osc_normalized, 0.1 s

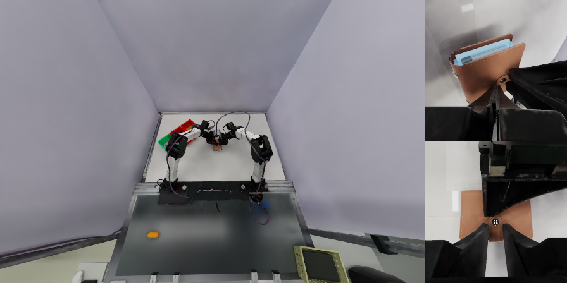R 355 -54 68, 0 72 -69, 100 4 4, 19. L 354 -29 56, 1 -71 -70, 5 -70 71, 0. Camera -162 13 954, 51 -1 -86, -1 -100 0

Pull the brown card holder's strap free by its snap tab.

[0.000, 0.000, 0.000, 0.004, 0.001, 0.003, 1.00, -0.001, -0.002, 0.002, 0.000, 0.000, 0.000, 1.00]
